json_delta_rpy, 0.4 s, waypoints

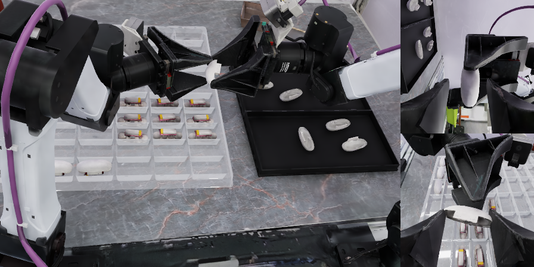R 301 9 183, 1 100 0, 100 -1 -2, 56. L 314 33 172, 41 -91 -2, 4 -1 100, 47. Camera -266 190 713, 61 -20 -77, -12 -98 16

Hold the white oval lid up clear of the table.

{"right": {"grip": 0.52}, "left": {"position": {"x": -5.3, "y": -11.0, "z": 2.6}, "rotation": {"roll": 0.4, "pitch": -1.5, "yaw": -5.0}, "grip": 0.55}}
